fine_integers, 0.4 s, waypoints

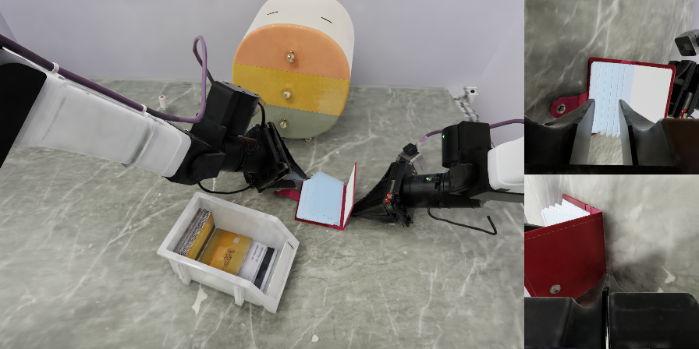R 341 -201 11, 38 72 -58, -16 -57 -81, 0. L 382 -88 49, 47 -68 -56, -6 -66 75, 24. Camera -14 -20 501, 66 -1 -75, 1 -100 3
34102,-20078,1132,-21749,3955,-3490,0,38176,-8766,4903,22175,1912,5892,2406

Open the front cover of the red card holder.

35752,-20099,2215,-21517,3580,-4380,0,38178,-8768,4919,22172,1911,5895,2474
